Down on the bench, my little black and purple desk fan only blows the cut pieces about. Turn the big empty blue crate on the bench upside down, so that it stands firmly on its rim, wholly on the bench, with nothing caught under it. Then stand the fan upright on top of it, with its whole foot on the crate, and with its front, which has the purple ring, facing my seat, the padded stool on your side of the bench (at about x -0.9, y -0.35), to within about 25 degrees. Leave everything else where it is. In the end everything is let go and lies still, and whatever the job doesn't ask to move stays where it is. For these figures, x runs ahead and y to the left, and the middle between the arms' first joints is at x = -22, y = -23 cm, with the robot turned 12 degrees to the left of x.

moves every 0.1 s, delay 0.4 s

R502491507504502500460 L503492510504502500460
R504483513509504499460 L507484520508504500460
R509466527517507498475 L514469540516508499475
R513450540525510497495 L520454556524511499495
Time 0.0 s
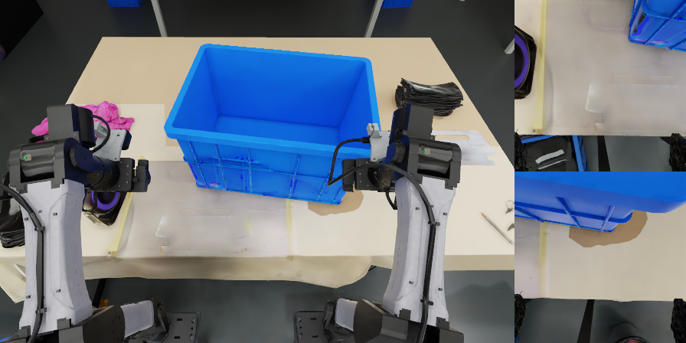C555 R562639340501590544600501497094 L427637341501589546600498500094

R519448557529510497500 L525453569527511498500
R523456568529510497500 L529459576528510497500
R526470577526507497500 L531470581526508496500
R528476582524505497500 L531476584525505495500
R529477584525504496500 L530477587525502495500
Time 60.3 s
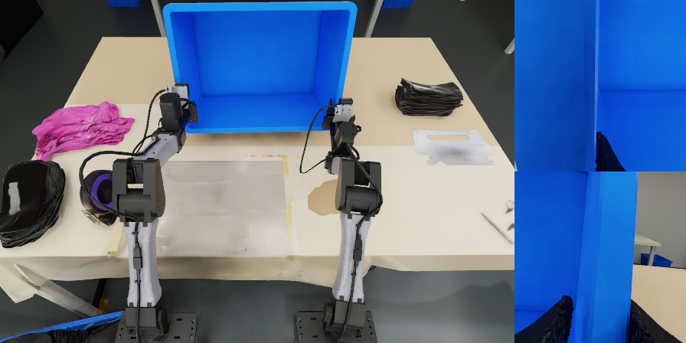C555 R571670445503480598600494496035 L439673447502528596600498499005

R497505491492498507500 L500529490511501502496
R497501492494498507500 L500526493509501502496
R498497493496498507500 L500528494509501502496
R498493493498498507500 L500528495509501502496
R498492494498498506500 L500532494508501502496
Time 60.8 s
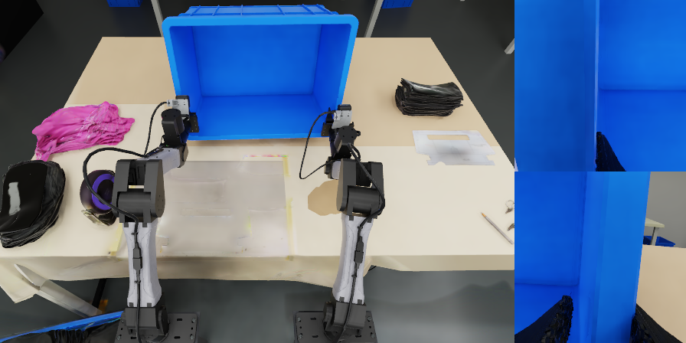C555 R570677441503491600600495497035 L439678443501518598600498499005

R498492493499498506500 L501534494508501502496
R498491493499498506500 L501536494507501502496
R498488494500498506500 L501535495506501502496
R498486494501498506500 L501537494505501502496
R498485494502499506500 L501538494505501502496
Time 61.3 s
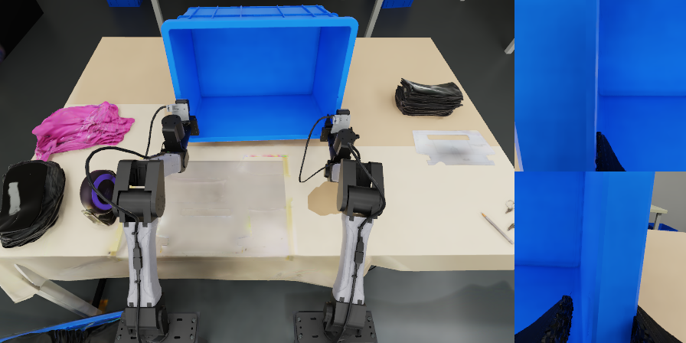C555 R570683439503498600600495497035 L439679441501512599600499499005

R498485495502499506500 L501538494504501502496
R499482496502498506500 L501538494503501502496
R499480496503498506500 L501538494502501502496
R499480496503499506500 L501538494
R499480497503499506500 L501538494
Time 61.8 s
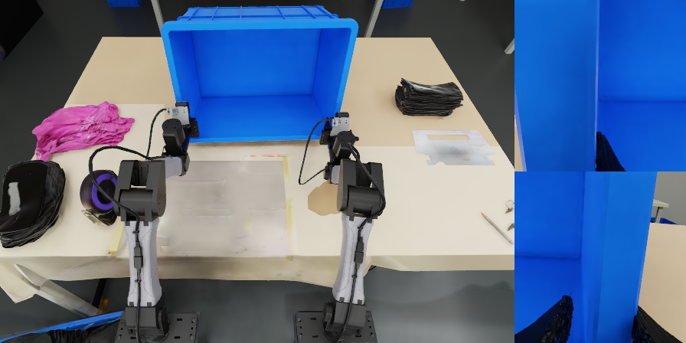C555 R570686438503500600600496497035 L439679441501507600600499499005

R499480497503498506500 L501538494
R499481497503499505500 L501536495
R499487498502499504500 L501532497
R500496499500499503500 L501529498
R500503500 L502525498497501502496
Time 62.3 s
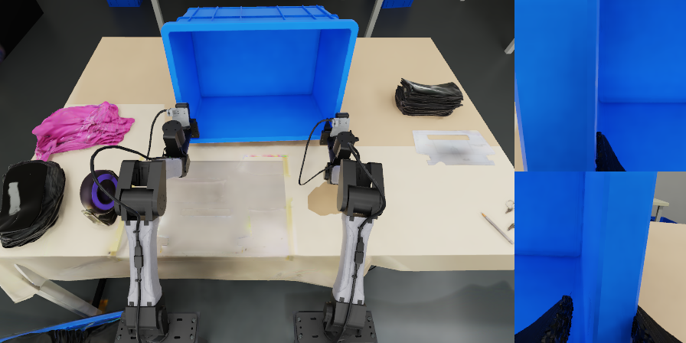C555 R570685438503500600600496497035 L439680441501505600600499499005

R500506500 L502522498496501502496
R500506500 L502519499495501502496
R500506500 L503518499494501502496
R500505500 L503517499494501502496
R500505500 L502516499494501502496
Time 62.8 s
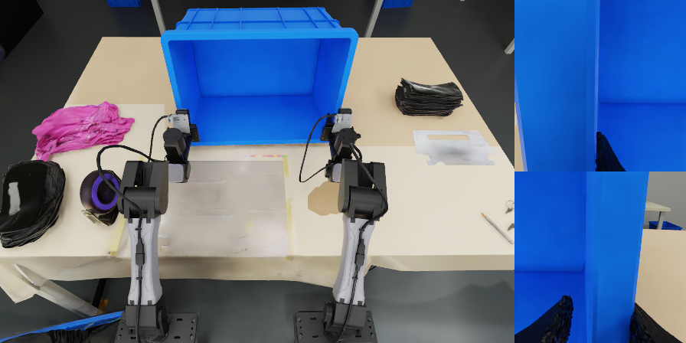C555 R569680438502497600600500498035 L438683440501499600600499499005

R501505500 L502516500494501502496
R501504500 L502516500494501501496
R500503500 L502515500495501501496
R500503500 L502515499495500501496
R500502500 L502515500495500501496
L502515500495500501496
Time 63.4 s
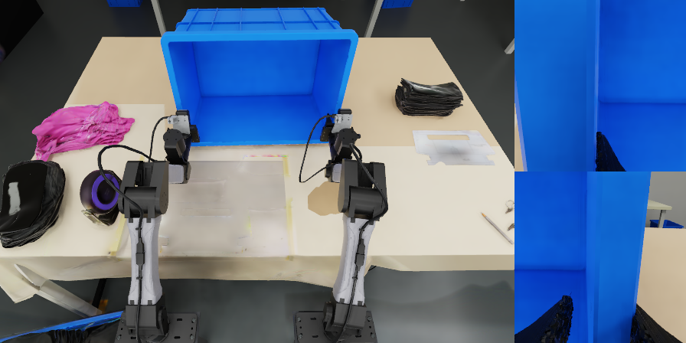C555 R569680437502498600600501498035 L438683440501499600600499499005

L502514500495500501496
L502514500495500501496
L502514500495500501496
L502514500495500501496
L502513500495500501496
L502513500495500501496
L501513500495500501496
L501513500495500501496
L501512499496500501496
L501511499496500501496
L501511500496500501496
L501510499496500501496
L501510499496500501496
L501510499496500501496
L501510500497501501496
L501510499497501501496
L501509500497501501496
L501508500
L502508499
L502507499
L502506499
L502505499
L502504499
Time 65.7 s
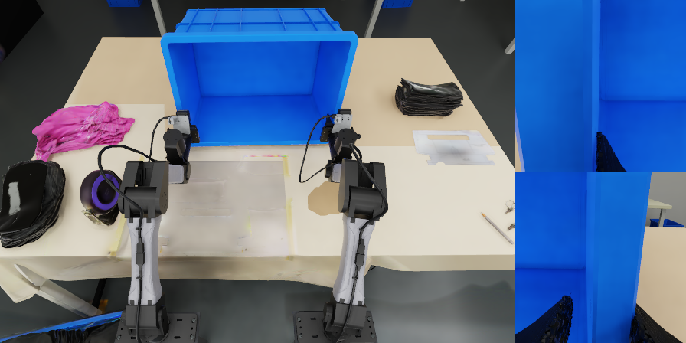C555 R569680437502498600600501498035 L438684440501500600600500499005

L502503499
L503502499
L503502499
L503501499
L503500499
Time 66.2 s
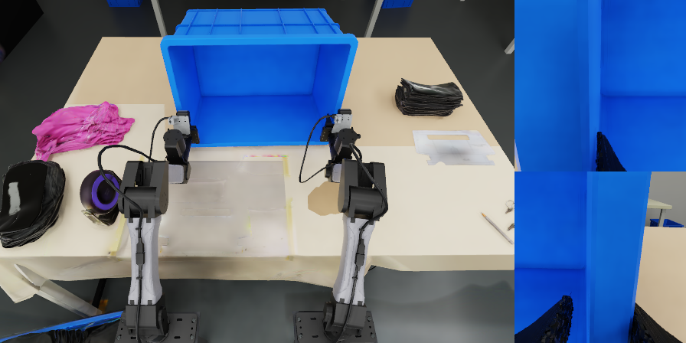C555 R569680437502498600600501498035 L438685440500502600600501500006

L503499500
L503498500
L503496500
L503493500503501498496
L502490500503501498495
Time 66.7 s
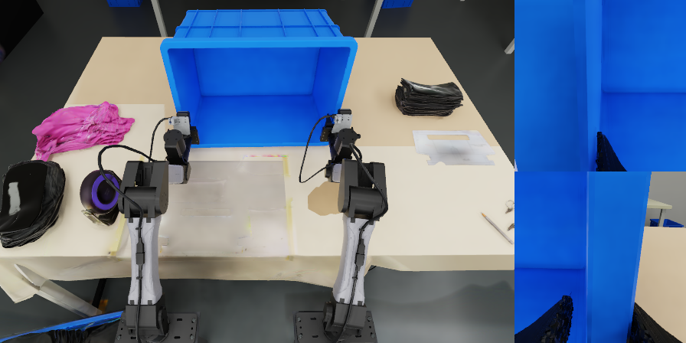C555 R569680437502498600600501498035 L438687440500503600600501500006

L501489500504501498495
L501488500504501498495
L502487500504501498495
L502488500504501498496
L501488501504501498496
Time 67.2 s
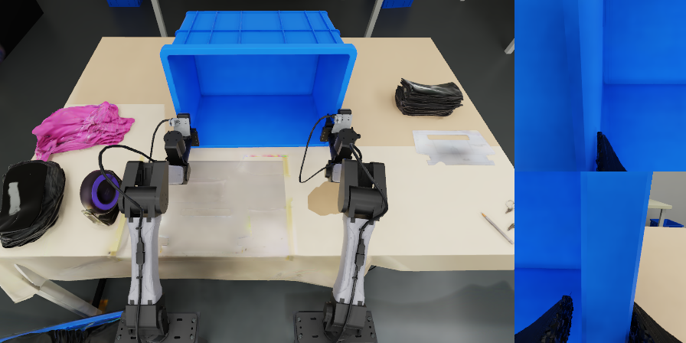C555 R569680437502498600600501498035 L437689439500506600600502500006

R500501501500499500480 L501495502503500497496
R500501502500498500480 L500501504503500497496
R499501502500498500474 L500501504503500497496
R501500502501499500484 L500500504503500497496
R505499502 L500498504502499497496
R505499502 L500498504502499497496
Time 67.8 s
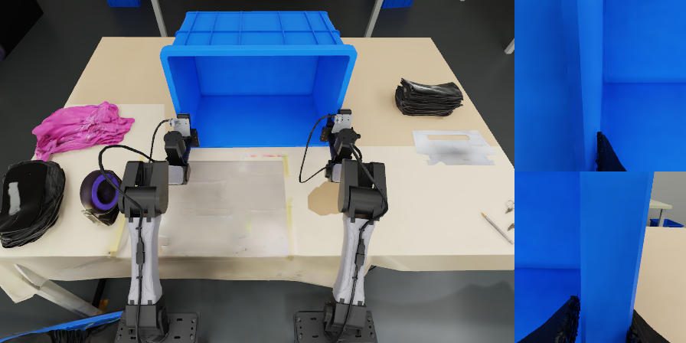C555 R569681437501498600600501499021 L437690439500506600600502500006

R506499502 L500498504502499497496
R505498502 L500498504502499497496
R505498502 L500497504502499497496
R505498504 L500497506502499497496
R505498506 L500497508502499497496
R505498509 L500497510502499497496
R505498510 L500497512502499497496
R505498511 L500497513502499497496
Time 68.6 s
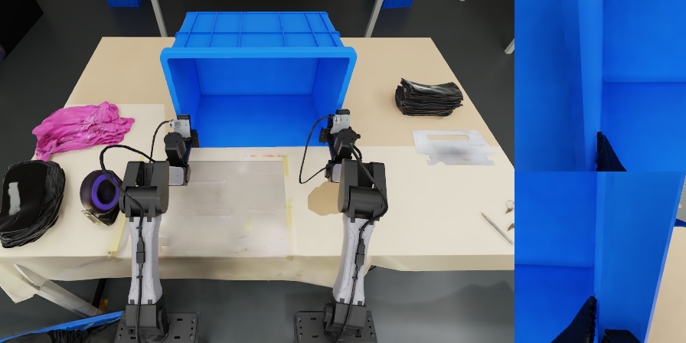C555 R567681438497499600600501503005 L437691439500505600600501499006

R505499512 L500497514501499497496
R504499513499503501496 L500497514
R504499513499503501496 L499497514
R504499513499503501496 L499497514
R504499513499503500496 L499497514
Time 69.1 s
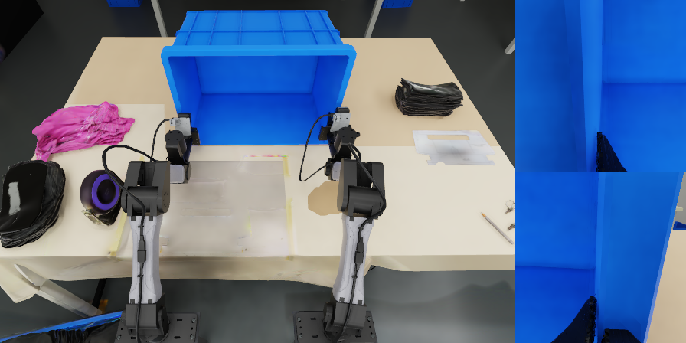C555 R567681441496497600600500504005 L437691442501505600600501499006

R503499513499503500496 L498497514
R503499512498503501496 L498498513
R503499509498503500496 L498498510
R503500509498503500496 L497498510
R502500509498503500496 L497498510
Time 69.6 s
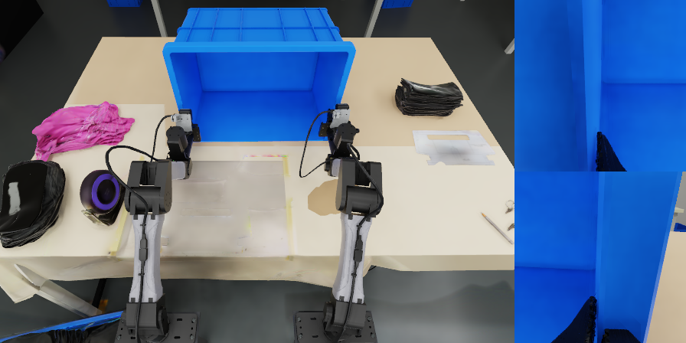C555 R567681445496497600600501504005 L438691447501504600600501499006

R502500509498503500496 L497498509501498498496
R502500509498503500496 L498498509
R502500510498504500496 L497498510501498498496
R502500508498504500496 L497498509
R503500505498504500496 L496498506501498498496
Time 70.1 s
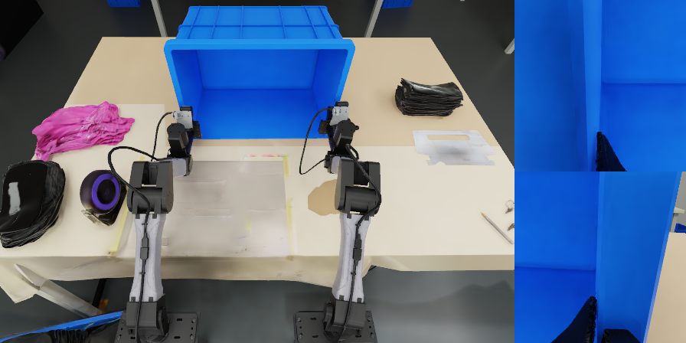C555 R568681448496496600600501504005 L438691450502504600600501498006

R504500503498504500496 L497498504
R504500503498504500496 L497498503500498498496
R503500503498504500496 L497498503
R503500503498504500496 L497498503500498498496
R504500502498504500496 L497499503
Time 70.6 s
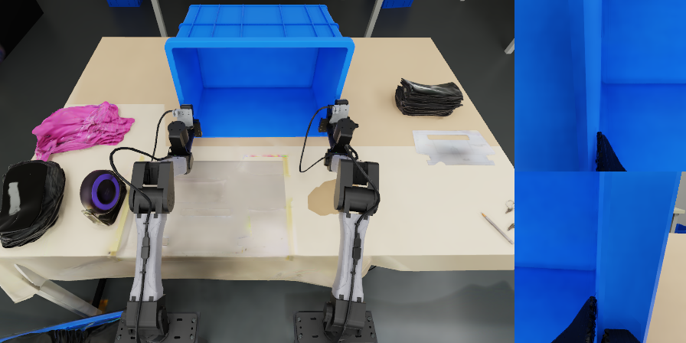C555 R568681450496496600600501504005 L438691452502504600600501498006

R505501501498504500496 L497499502
R504501501499504500496 L497500501
R504501500499504500496 L497500500
R504501500499503500496 L497500500
R504501500499503500496 L497500500
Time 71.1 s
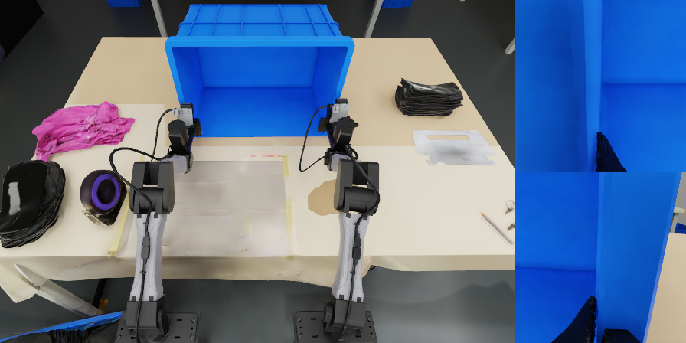C555 R568681451496497600600501504005 L438690453502505600600501498006

R504501500499503500496 L497500500
R504501500 L498499500
R504501500 L498499500
R504501499 L498499500
R503500499 L498499500
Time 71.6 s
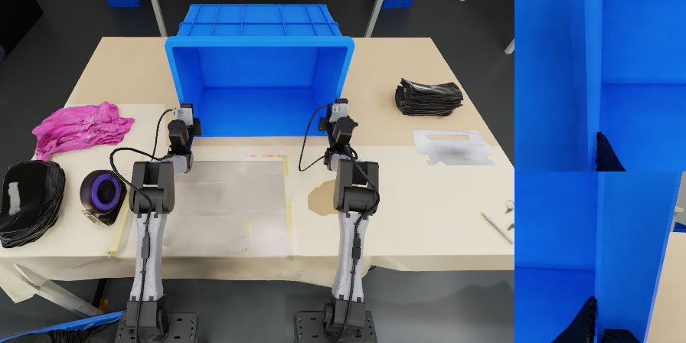C555 R568681451497497600600501503005 L438690453502505600600500498006

R502500500 L498499500
L498498500
R500499500500500500536 L498497500501499499536
R500498500500500500536 L499496500501499499536
R497485500501497500524 L501479499503501499525
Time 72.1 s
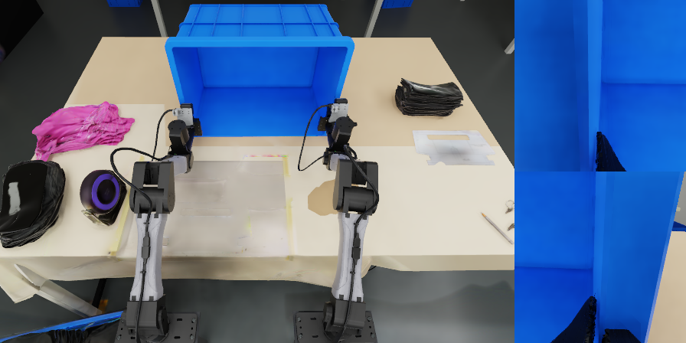C555 R568681451498498600600501502005 L438691453501505600600500499006

R488466500505492500500 L507454500507505499500
R483435501508489500500 L510415499512507499500
R483407502511488500500 L512381499516508499500
R482379502514488500500 L512345499520508499500
R482355501518488499500 L512318498525508499500
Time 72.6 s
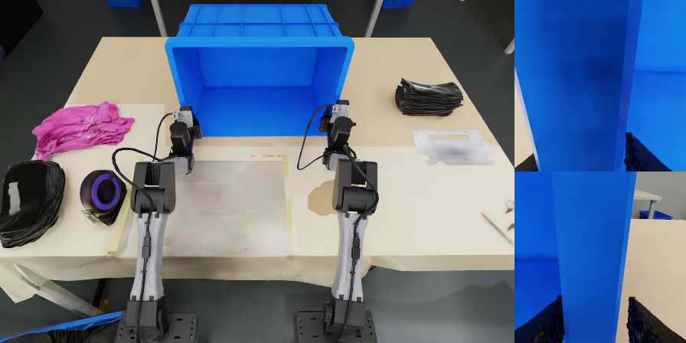C555 R572684451509503600600500491040 L435696453494510599600500506040

R482351498520488499500 L513315496526508499500
R481362495518488499500 L513329492524508499500
R481396494514488500500 L513367489518508499500
R481429494508488500500 L512398488513508500500
R480461495504487500500 L513429488509508500500
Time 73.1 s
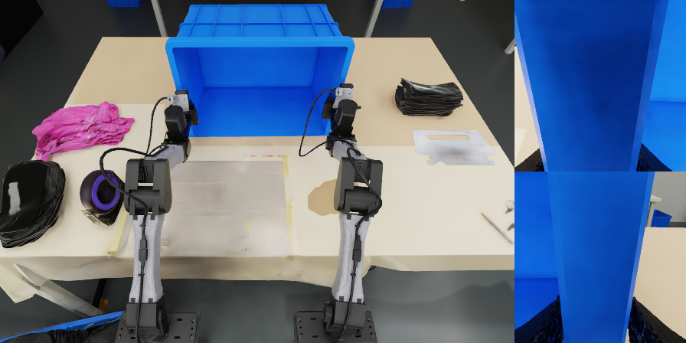C555 R572665454509503600600500491040 L435672455494505600600500506040

R480474495504487500500 L513442487508508500500
R480474495505487500500 L512444487510508500500
R480474495506487500500 L512442486511509500500
R480474495506487500500 L512439486512509500500
R480474495507487500500 L513438486513509500500
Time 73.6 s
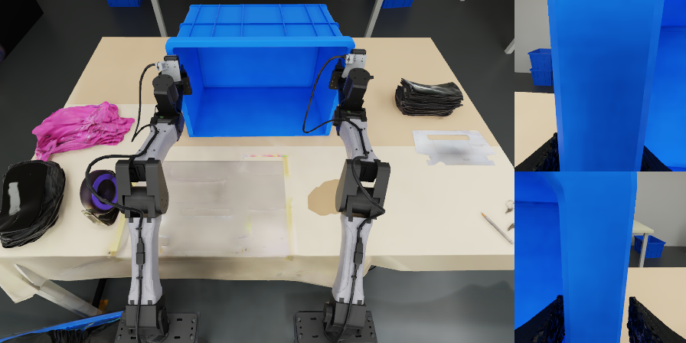C555 R572637455510493599599500490040 L434644456493494600600500507040

R481474495506487500500 L513439486513508499500
R481474495506488500500 L512442487512508499500
R482476495506488500500 L510452489510507500500
R484480496505489500500 L507469493508505500500
R487488498504491499500 L505491498503503500500
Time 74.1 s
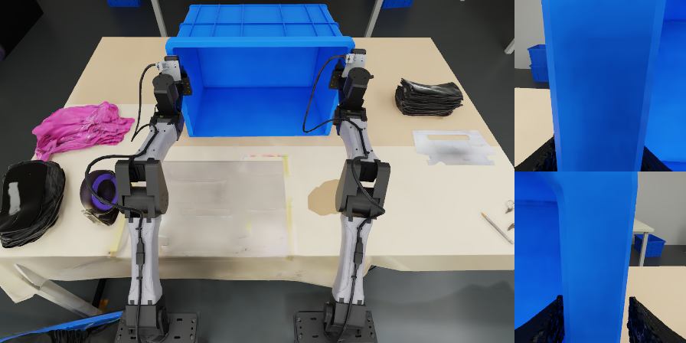C555 R572637455510493599600500490040 L435643456494495600600500507040

R490496500502493499500 L503509502
R493501501501496499500 L501516504497500499500
R496504502 L499516504497500499500
R499504501 L499515504497499499500
R500505502 L499515504
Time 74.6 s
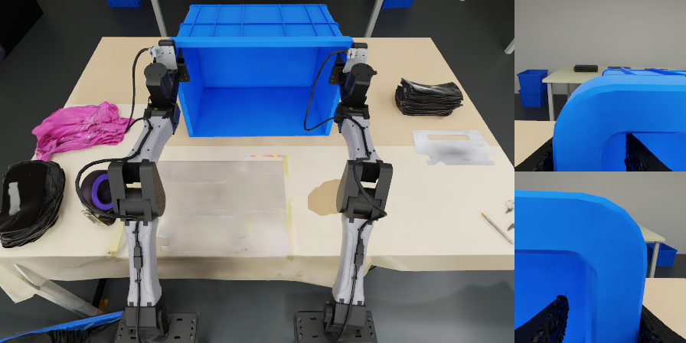C555 R569630453503489599600501497040 L438626452500483598600500500040

R501506502 L499515504
R501507502 L498515504
R501506502 L498514504
R501506502 L499514504
R501506502 L498514504
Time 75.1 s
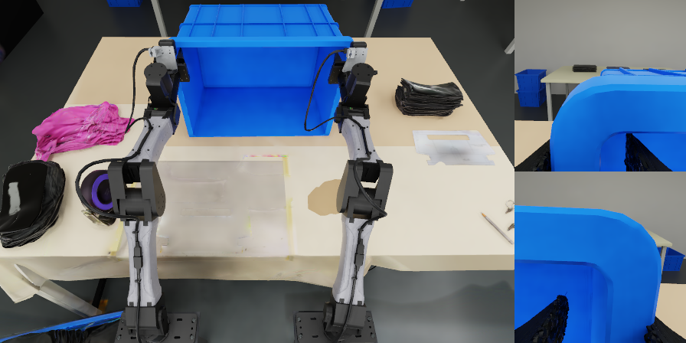C555 R568629453499487599600500501040 L438626452500483598600499500040

R501506502 L499513504
R501506502 L499512503
R501506501 L499509502
R501506501 L499505501
R500506501 L499503500
R500505501 L499502500
R500505501 L499502500
R500506501
R500505501
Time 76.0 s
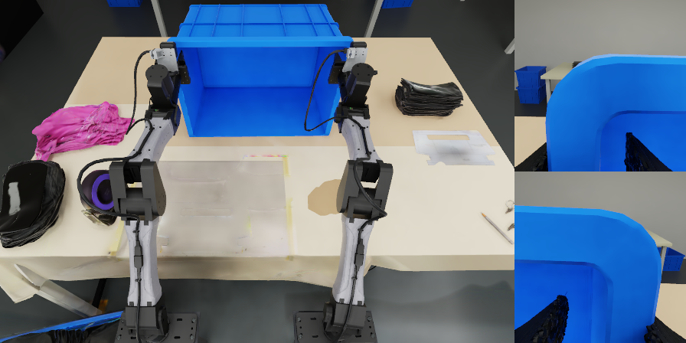C555 R568629453499487599600500501040 L438628453500484599600499500040

R500505501
R500503504498500500460 L500498503499500500460
R500501508497500500460 L500496506498500500460
R500501507497500500483 L500495506498501500483
R501503506497501500495 L499496505
R502504504 L499498503
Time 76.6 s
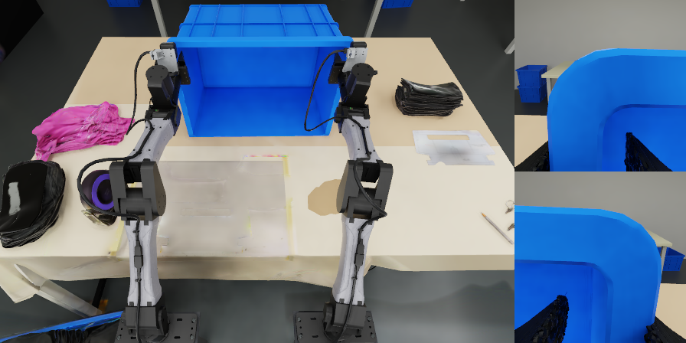C555 R568629453499487599600500501029 L438629453500485599600499500029

R502504504498501500495 L500498502
R502505502501501500496 L500499501502499500496
R502506501504501500495 L500500500505499500496
R501510498508501500495 L499503496509499500496
R501513495512501500496 L498506493513499500496
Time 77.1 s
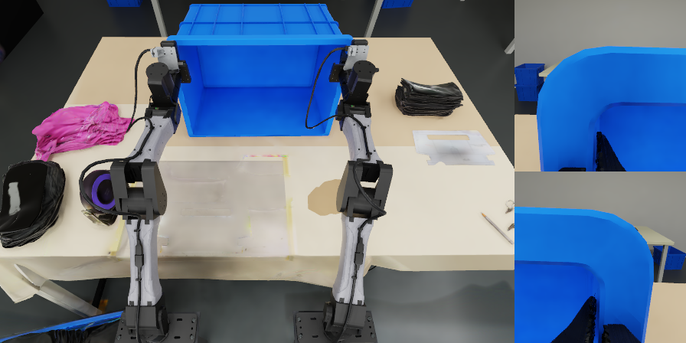C555 R568628454498488599600501502005 L438629454501486599600499499006

R502515490514502500496 L498509489515499500496
R501520487512502500496 L498514486514499500496
R501524484510502499496 L498518483513499500496
R502528484508502499496 L497522483510498500496
R501529484506503500496 L498523483507498501496
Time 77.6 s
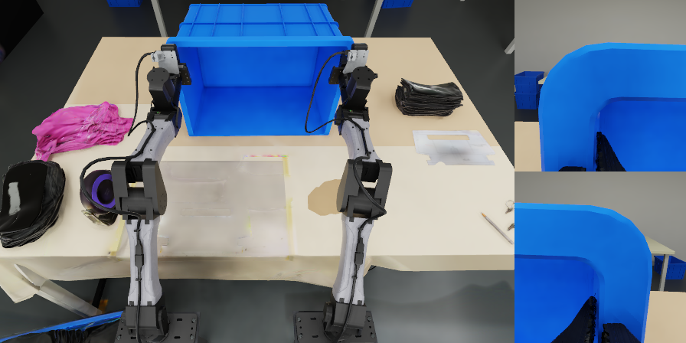C555 R568629453498479598600501503005 L438629453501478598600499498005

R502529485505503500496 L497524484505498501496
R502530486503503500496 L497524485503498500496
R501530487503503500496 L497525485502498500496
R501531486501503500496 L498526485500498500496
R502531486499503500496 L497527485499498500496
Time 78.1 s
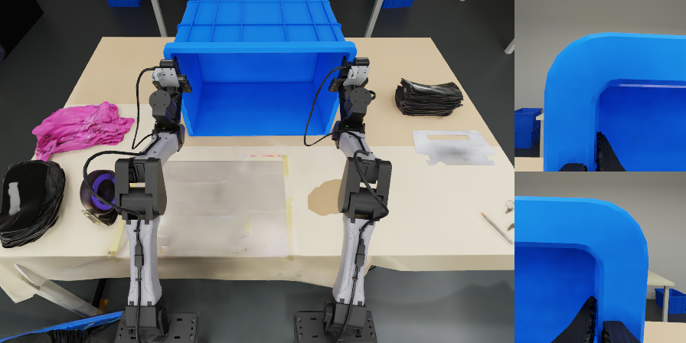C555 R568628445497459591600501504005 L438628445502456590600499498005

R501532487497503500496 L497528485498498500496
R501532488496503500496 L496528486497497500496
R501533488495504500496 L497529487495498500496
R501533489494504500496 L497529487494498500496
R501534489492504500496 L496531488493497500496
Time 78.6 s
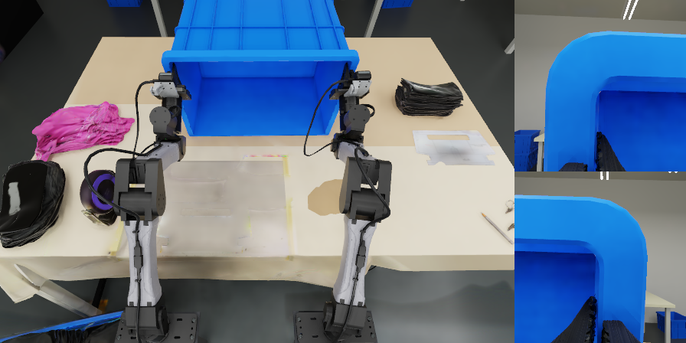C555 R568628437497447585600500504005 L439628437502445583600499497005

R501537491491503500496 L497534489491497500496
R502539492488503500509 L497536490489497500509
R501541493485503500500 L496538491487497500500
R502543494482503500500 L496540491484497500500
R501544493481502500500 L496540491482498501500
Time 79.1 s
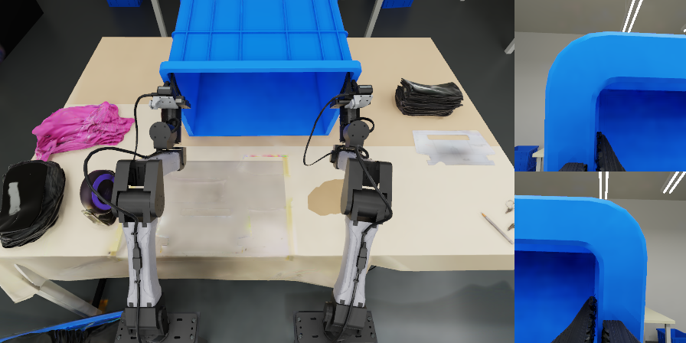C555 R568629428497439579600500504005 L438629428502438578600500497005

R501543491480501500500 L497539489480498501500
R499542489478501500500 L498537487480498501500
R499541485477500500500 L499536483479499501500
R499540481477500500500 L498535479479499501500
R499540476476499500500 L498535474478499501500
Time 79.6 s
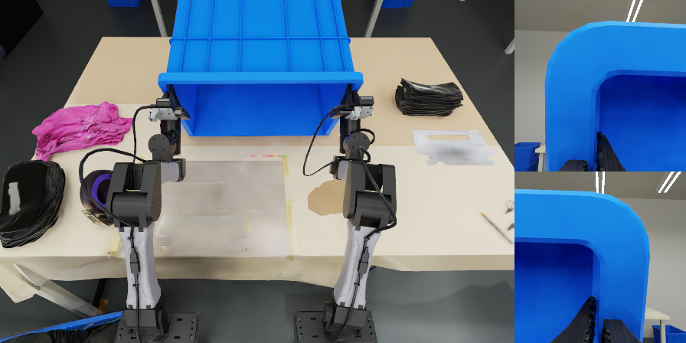C555 R568632419499441581600501501006 L438633420501440580600499498006

R499539472476499500500 L499535471478499501500
R499538470478499501500 L499533469480499501500
R499537468481499501500 L499531467483499500500
R499530466483499501500 L498523465485499500500
R498521464485499501500 L498515463487499500500
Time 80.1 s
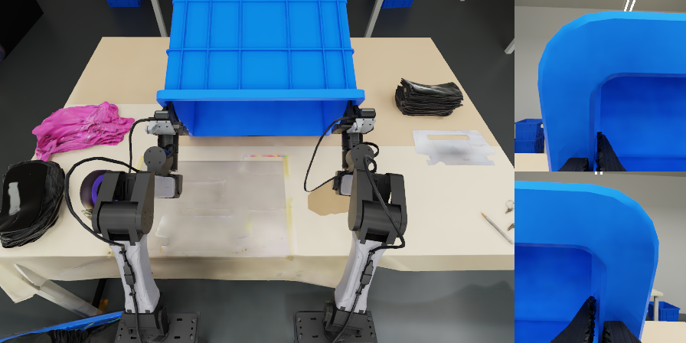C555 R568638408500453588600500500006 L438639409501452588600500499006

R498513463487498502500 L497508463488499500500
R499505463490498502500 L498500462491500500500
R499499462492498502500 L498494461494500499500
R499494462494499502500 L499488461497500499500
R499495462496499501500 L499489461499500499500
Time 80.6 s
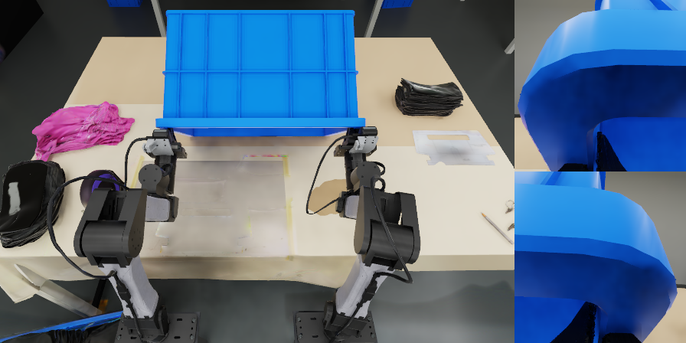C555 R568646395500469595600499500006 L438648395501468595600500499006

R499498463498500501500 L499493462500500499500
R499506465497500501500 L499502463499500499500
R500512467496500501500 L499508466498500499500
R500516470495500501500 L499513468496500499500
R501519472494500501500 L499517470495500499500
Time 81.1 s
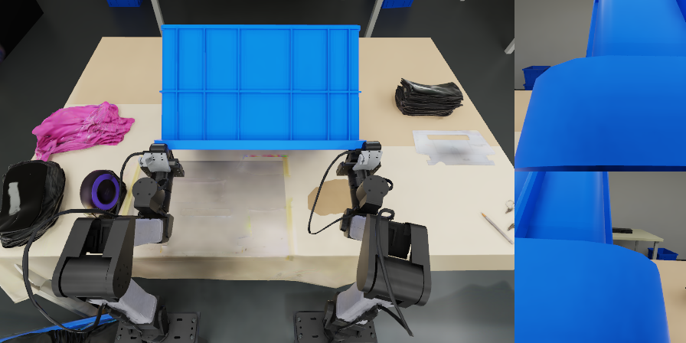C555 R568651382499483598600500501006 L438652382500481598600500500006

R501519475494500502500 L499519473495500499500
R501520477494500502500 L499520475495500499500
R501519480495501502500 L500520477495500499500
R501517481495501502500 L500520479494500500500
R501515484496501502500 L500518482495500500500
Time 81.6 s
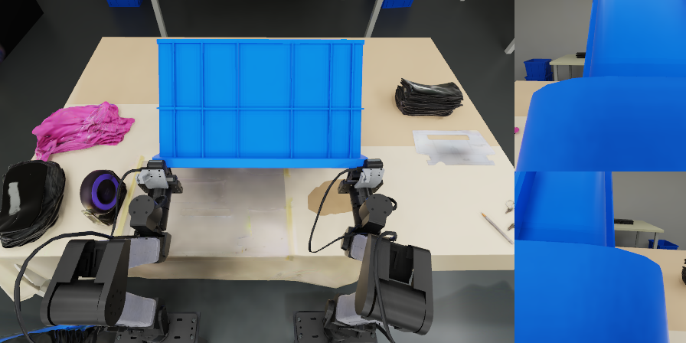C555 R568657371498488599600499502006 L438657372500485599600500500006

R501513485496501502500 L500517484495500500500
R501511488497501502500 L500514486496500500500
R501509489497501502500 L500513488496500500500
R501507491498501502500 L500511490496500500500
R501506492498501502500 L500510491496500500500
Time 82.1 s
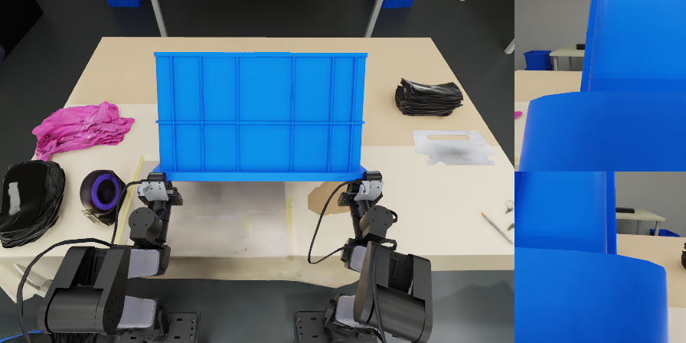C555 R568663365498493600600499502005 L438662366500489599600500500006

R501506493498501502500 L500510492496500500500
R501506493498500502500 L500510492496500500500
R501506493498500502500 L500510492496500500500
R501505494498500502500 L500509493496500500500
R501503496 L500507495497500500500
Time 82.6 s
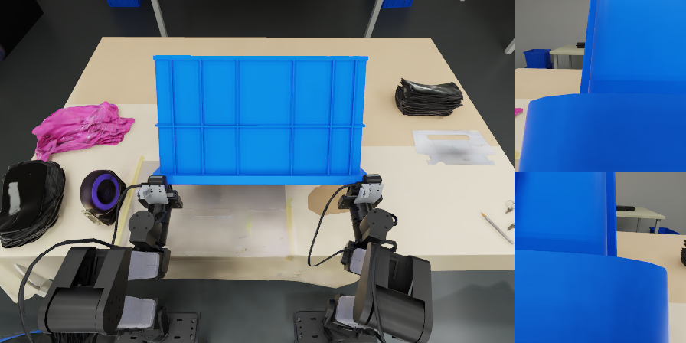C555 R568664364498494600600499502005 L438663365500490599600500500006

R501501498 L500506497
L500505499
L500505499
L500505499
L500505499
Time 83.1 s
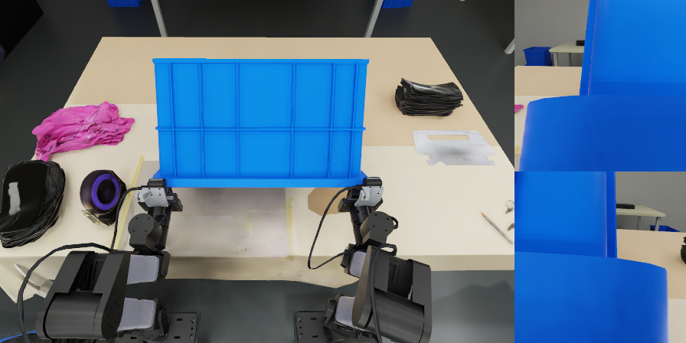C555 R568665362498495600600500502005 L438665363500491600600500500006

L500505500
L500505500
L500505500
L500504500
L500504500
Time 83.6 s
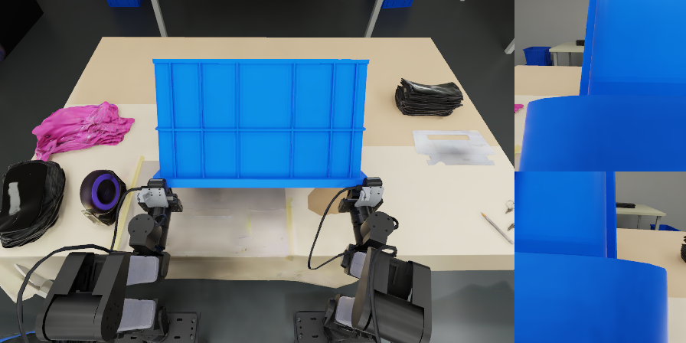C555 R568665362498495600600500502005 L438665363500491600600500500006

L500504500
L500503500
L500503500
L499503500
L499503500
L500503500
L500503500
L500502500
L500502500
L500502500
L500502500
R502503498499499500515 L498505497499501500515
R504506495499498500515 L496508495498503500515
R504507493499494497528 L495500495501506500529
R502506493500491495520 L495479499510509500521
R497506493500487494521 L502473499512514500521
